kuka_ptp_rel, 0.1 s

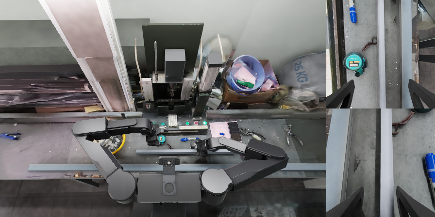R joints -69 68 101 -121 -55 30 30, 245 -174 61, -4 59 -80, 100 1 -4, 45. L joints 86 -41 -89 123 96 -8 -67, 282 52 196, -15 -41 -90, -99 1 16, 75. Camera -89 24 1266, 48 0 -88, -1 -100 0

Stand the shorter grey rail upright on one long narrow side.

R: PTP_REL {A1 -3.39, A2 3.02, A3 -0.52, A4 -1.31, A5 -3.56, A6 2.72, A7 6.42}
R: GRIP(46.0)
L: GRIP(76.1)
